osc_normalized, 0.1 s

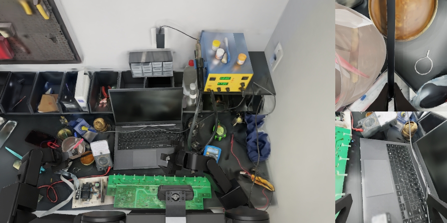R 328 39 154, 36 76 -54, 91 -17 37, 96. L 340 512 34, 18 -13 -98, -93 -36 -12, 6. Camera -22 20 1180, 49 -1 -87, -2 -100 0

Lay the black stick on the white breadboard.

[0.000, 0.000, 0.000, 0.000, 0.000, 0.000, -0.93, -0.021, 0.096, 0.019, 0.016, -0.011, -0.087, 1.00]
